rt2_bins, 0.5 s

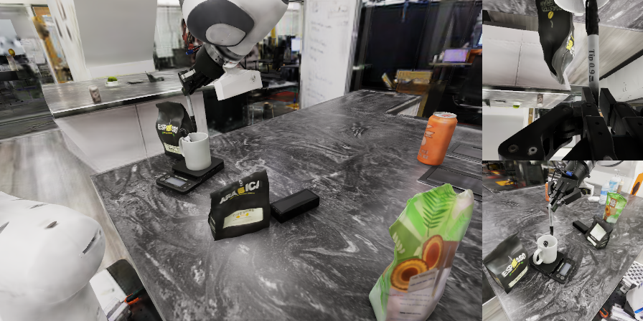R 441 175 269, -1 82 -57, -100 -1 0, 9. Camera 34 -383 390, 65 61 -45, 66 -75 -5

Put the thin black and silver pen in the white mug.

0 128 128 67 128 128 128 254
